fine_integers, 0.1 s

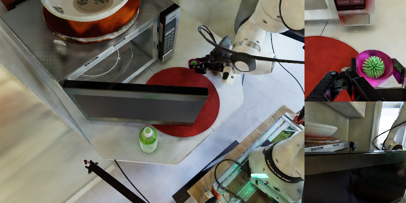R 516 -135 55, 79 24 -57, 20 -97 -14, 59. Camera 191 410 826, 34 -29 -89, -64 -77 0
51589,-13455,5518,-25965,-1596,-13295,5851

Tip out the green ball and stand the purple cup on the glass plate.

51471,-14212,7998,-26533,-959,-10317,1859
